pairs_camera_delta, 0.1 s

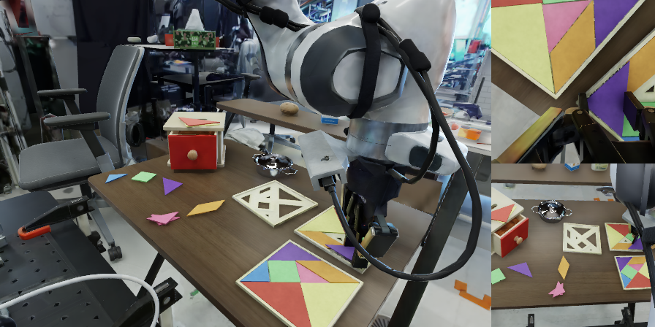R 171 137 439, -4 91 41, 4 -41 91, 41. Camera 318, 4 -91 -41

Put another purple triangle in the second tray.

position x=+3 y=+3 z=+1 rotation rx=+0.1 ry=+0.0 rz=+0.0 grip=-39
